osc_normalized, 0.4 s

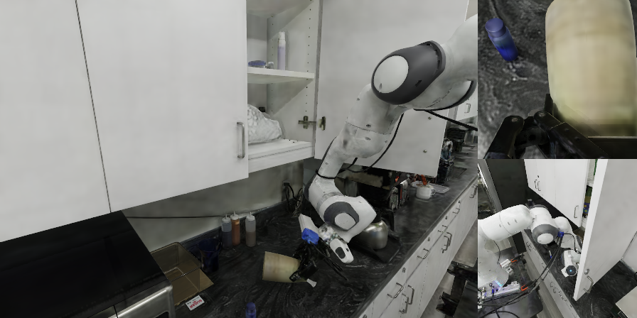R 592 -43 117, 47 48 -74, 70 -72 -2, 78. Camera 147 513 685, 77 -59 -23, -61 -79 -2

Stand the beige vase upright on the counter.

[-0.002, 0.001, -0.223, 0.001, -0.001, -0.001, 0.14]
